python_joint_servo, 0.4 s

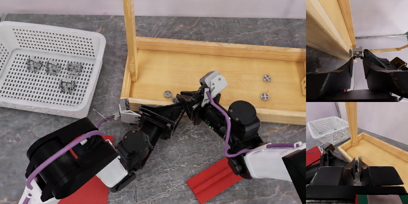R joints 24 102 34 63 -16 -1, 388 -66 114, 74 67 -7, 67 -74 -2, 10. L joints -48 131 46 84 -22 -89, 370 -61 77, 90 -44 -2, 1 -2 100, 31. Camera -23 -3 841, 47 2 -88, 3 -100 0
right.servo_j([0.428, 1.788, 0.586, 1.108, -0.286, -0.025])
right.gripper.move(0.010)
left.servo_j([-0.843, 2.281, 0.802, 1.471, -0.383, -1.549])
left.gripper.move(0.031)

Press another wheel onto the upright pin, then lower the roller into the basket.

right.servo_j([0.341, 1.599, 0.562, 0.845, -0.317, -0.030])
right.gripper.move(0.011)
left.gripper.move(0.000)
